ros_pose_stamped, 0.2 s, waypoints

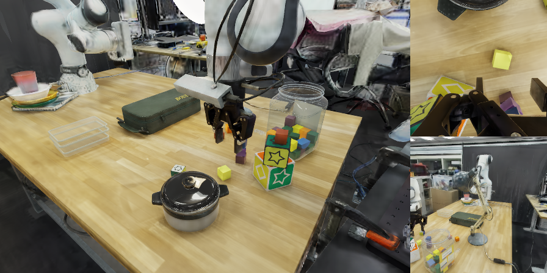R 463 149 99, -2 -1 -100, 100 -1 -2, 59. Camera 116 518 405, 66 -56 -49, -66 -75 -3
pose: {position: {x: 0.4632, y: 0.1493, z: 0.0987}, orientation: {x: -0.711, y: -0.703, z: 0.011, w: 0.003}}
gripper: {position: 0.0592}

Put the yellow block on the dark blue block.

pose: {position: {x: 0.4653, y: 0.1608, z: 0.0707}, orientation: {x: -0.757, y: -0.653, z: 0.002, w: -0.001}}
gripper: {position: 0.0595}
